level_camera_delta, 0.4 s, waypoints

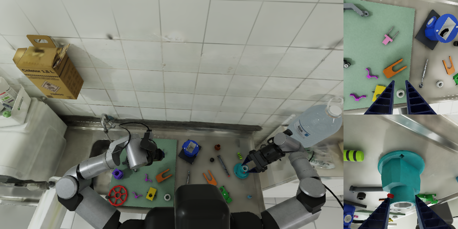R 412 1103 248, -46 87 -20, 41 1 -91, 40. L -89 940 266, 21 95 21, 98 -22 2, 20. Camera 1170, -1 88 48, 100 1 0

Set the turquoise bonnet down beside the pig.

R500503500500500500460 L500500500500500500499
